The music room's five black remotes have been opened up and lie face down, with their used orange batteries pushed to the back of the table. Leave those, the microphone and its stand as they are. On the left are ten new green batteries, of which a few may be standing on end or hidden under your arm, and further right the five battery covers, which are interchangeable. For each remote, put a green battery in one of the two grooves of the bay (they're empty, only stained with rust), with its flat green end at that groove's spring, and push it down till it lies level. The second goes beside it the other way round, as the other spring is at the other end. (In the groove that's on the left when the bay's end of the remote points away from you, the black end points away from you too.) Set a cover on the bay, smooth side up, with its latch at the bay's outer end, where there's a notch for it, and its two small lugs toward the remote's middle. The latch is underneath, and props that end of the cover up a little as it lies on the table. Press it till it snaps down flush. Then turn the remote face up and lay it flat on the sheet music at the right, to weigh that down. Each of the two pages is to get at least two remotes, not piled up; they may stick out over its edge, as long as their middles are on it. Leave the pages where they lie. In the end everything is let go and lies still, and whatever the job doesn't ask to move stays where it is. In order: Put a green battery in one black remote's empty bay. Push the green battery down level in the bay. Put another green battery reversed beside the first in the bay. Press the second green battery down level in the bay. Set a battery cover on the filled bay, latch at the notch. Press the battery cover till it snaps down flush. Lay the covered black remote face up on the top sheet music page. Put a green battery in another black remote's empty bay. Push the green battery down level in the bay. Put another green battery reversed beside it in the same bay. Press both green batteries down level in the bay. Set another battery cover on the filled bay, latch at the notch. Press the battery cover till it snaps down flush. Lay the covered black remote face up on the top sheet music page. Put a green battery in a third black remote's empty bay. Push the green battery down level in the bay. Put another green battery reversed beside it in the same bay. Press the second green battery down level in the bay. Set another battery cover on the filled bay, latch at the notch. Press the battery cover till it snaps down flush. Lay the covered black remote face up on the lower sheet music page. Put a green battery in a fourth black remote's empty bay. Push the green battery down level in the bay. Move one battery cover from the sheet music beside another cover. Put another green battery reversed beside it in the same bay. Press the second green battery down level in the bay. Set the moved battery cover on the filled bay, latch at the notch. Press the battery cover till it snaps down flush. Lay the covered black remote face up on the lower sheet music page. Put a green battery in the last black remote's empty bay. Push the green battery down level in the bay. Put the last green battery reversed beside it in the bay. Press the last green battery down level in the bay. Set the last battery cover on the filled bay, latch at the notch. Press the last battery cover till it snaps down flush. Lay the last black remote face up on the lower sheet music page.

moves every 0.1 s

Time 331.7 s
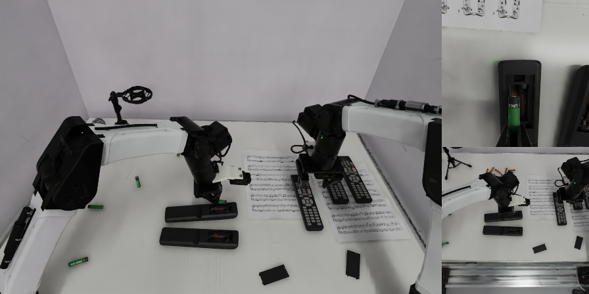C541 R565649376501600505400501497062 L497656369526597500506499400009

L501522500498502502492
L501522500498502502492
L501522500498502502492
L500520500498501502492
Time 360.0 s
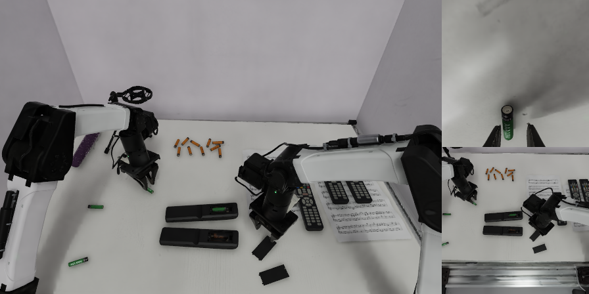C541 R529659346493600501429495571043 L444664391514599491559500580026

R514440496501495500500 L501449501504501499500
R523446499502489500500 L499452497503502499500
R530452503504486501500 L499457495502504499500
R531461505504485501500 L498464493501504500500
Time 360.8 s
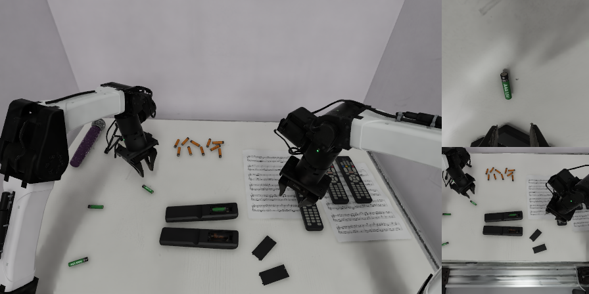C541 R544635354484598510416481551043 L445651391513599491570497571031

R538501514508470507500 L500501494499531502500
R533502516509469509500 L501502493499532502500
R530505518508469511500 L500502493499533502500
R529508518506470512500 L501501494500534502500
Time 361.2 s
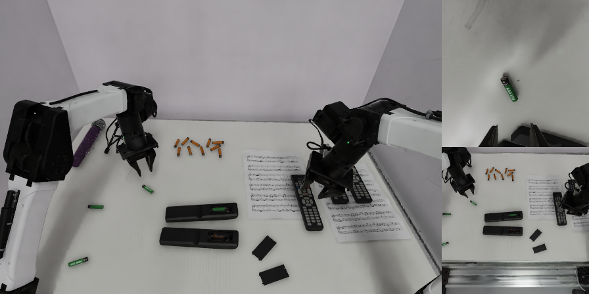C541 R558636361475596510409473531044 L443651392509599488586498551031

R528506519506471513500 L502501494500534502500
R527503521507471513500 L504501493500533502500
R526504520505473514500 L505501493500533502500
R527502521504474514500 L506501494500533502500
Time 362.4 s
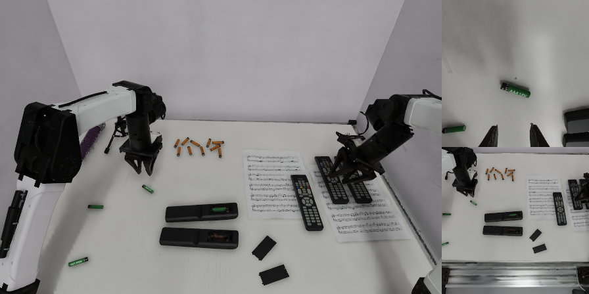C541 R578638374454589503411454502044 L444651391496599489596500473031

R495500497498498504500 L504498493500533501500
R495500497498498503500 L505491494502533500500
R496501498499499503500 L505491494502532500500
R497500499 L505492494503532500500
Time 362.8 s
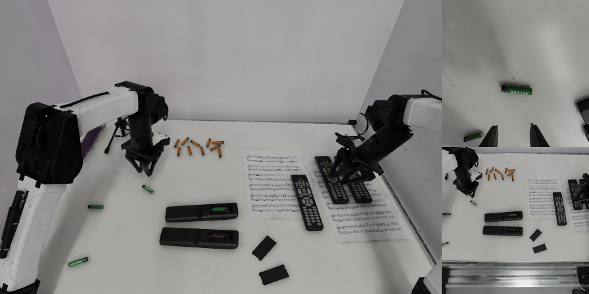C541 R577638373452588501413452501044 L444651391493599490586501449031

L506492494503533500500
L506491494504533500500
L507489497504533499500
L507489497505533499500
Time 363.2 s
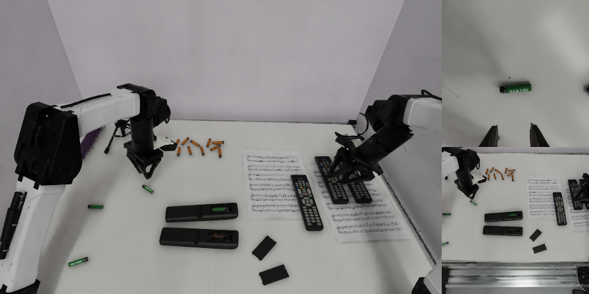C541 R577638373451587501413451501044 L444651390490599492570501428031

L507489498505533499500
L507490497504533499500
L507490497504533499500
L508490497504533498500
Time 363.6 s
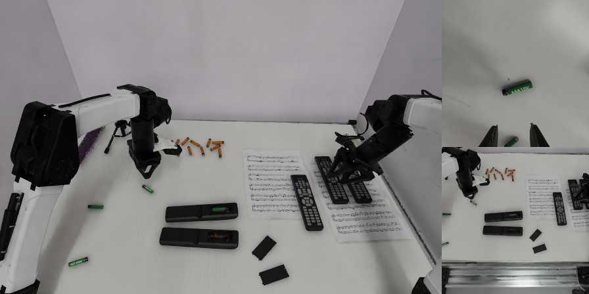C541 R577638373451587501413451501044 L444651390489599496548502412031

L507491496504533499500
R501501499 L508490497504533498500
R501501499 L508490498504533498500
R501501498 L508491497504533498500
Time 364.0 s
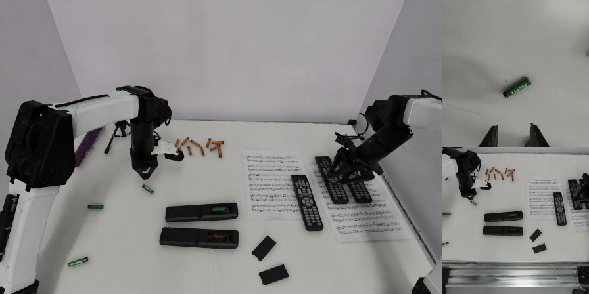C541 R577638373451587501413451501044 L444651389489599500523502403031

R500501498 L508491497504533499500
R500501499 L508491496504533499500
L509490497504533498500
R501501499 L509491496504533498500
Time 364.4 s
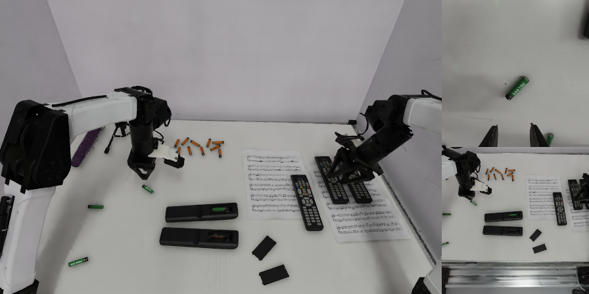C541 R577638373451587501413451501044 L444651389489599503497503400031

L508491497504533498500
L509491496504533498500
L510493498504533498500
L511495498504533498500
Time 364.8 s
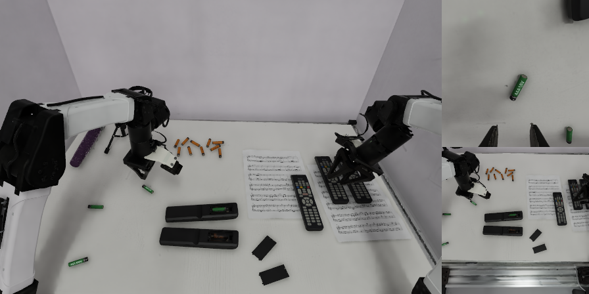C541 R577638373451587501413451501044 L444651390491599507471504404031

L511503498504532498500
L511511498504531497500
L511508497504524497500
L511508497503518497500
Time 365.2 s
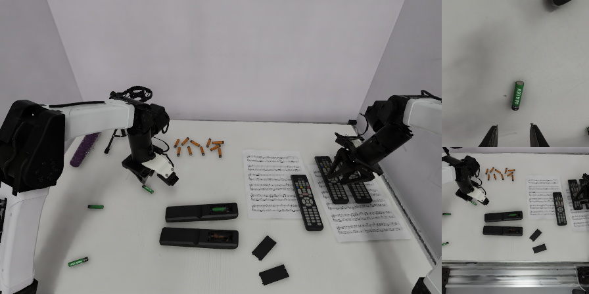C541 R577638373451587501413451501044 L444656389492599508450503414032

L511505497502513497500
L510506495501510497500
L509508493500508498500
L508509492499507498500
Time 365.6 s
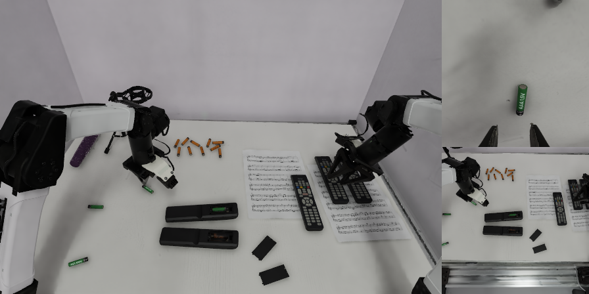C541 R577638373451587501413451501044 L444657390493599510445505417032

L508510492498507498500
L508511491498507498500
L508512490497506498500
L506512488497504499500
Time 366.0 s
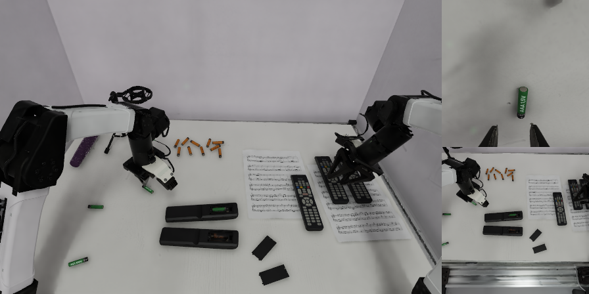C541 R577638373451587501413451501044 L445658390494599511443505418032

L506511488496503499500
L506511488496503499500
L506510489497503499500
L506510489497503499500
L506510489497503499500
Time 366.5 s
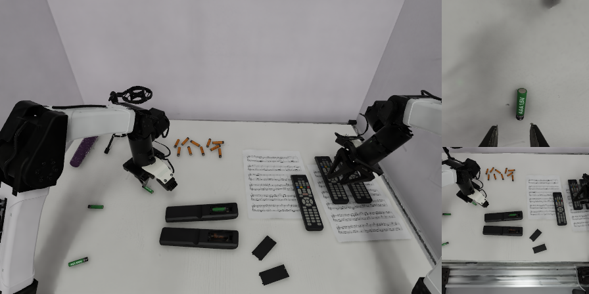C541 R577638373451587501413451501044 L444659390493599510443505418032

L507509489497503499500
L507509490497503499500
L506507491497502499500
L505504494
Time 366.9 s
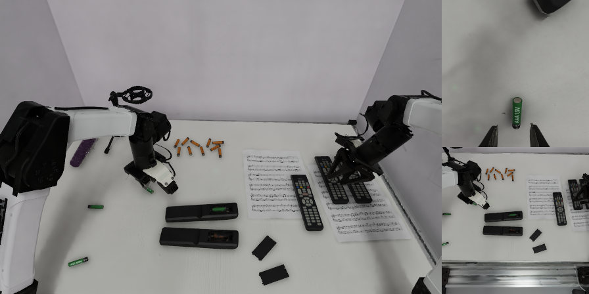C541 R577638373451587501413451501044 L446661388494599508442503419032

L503503497
L500502499
hold
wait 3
L500501499499502500500
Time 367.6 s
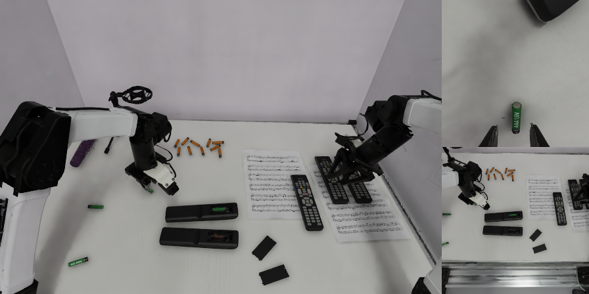C541 R577638373451587501413451501044 L446661387495600507441503419032

L501503498498503499500
L501508498498503500500
L501511498498502500500
L500511499
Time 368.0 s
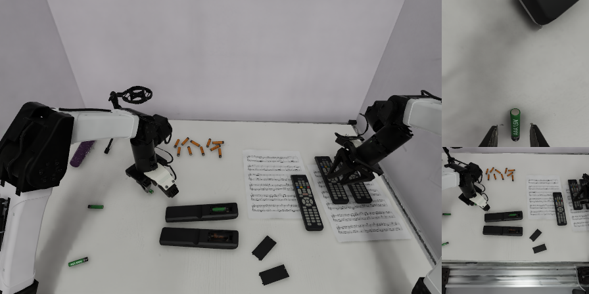C541 R577638373451587501413451501044 L446663387495600506439501420032

L500510500498501500500
L501508501
L501508501
L501507502500500500500
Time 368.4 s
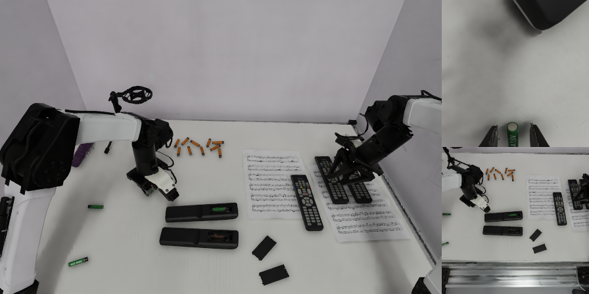C541 R577638373451587501413451501044 L446667386495600504439500421032

L500505502
L500505501499500501500
L500503501
hold
